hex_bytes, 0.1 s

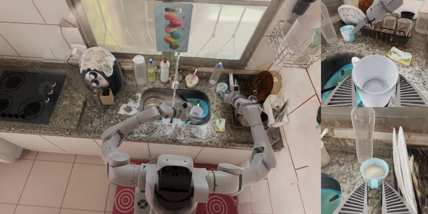R 494 1197 789, -5 67 74, 100 1 6, 31. L 257 1177 597, 73 62 28, 36 0 -93, 96. Camera 1420, 0 88 48, 100 -1 0

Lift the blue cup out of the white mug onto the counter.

8147FF7B2800800800BB88008008008008008003DA
